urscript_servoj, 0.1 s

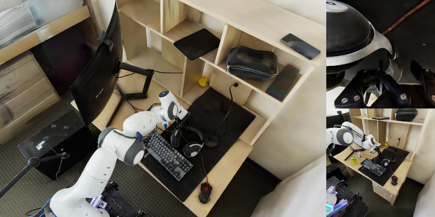R joints 10 57 -3 -72 -36 131 80, 781 13 44, 19 -46 -87, 78 61 -16, 57. Camera 137 -360 1368, 41 38 -83, 68 -73 0
servoj([0.1776, 1.0033, -0.0610, -1.2519, -0.6215, 2.2877, 1.4026])
rq_move(89)

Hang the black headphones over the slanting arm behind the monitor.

servoj([0.1724, 1.0323, -0.0681, -1.2251, -0.6285, 2.2981, 1.3994])
rq_move(88)
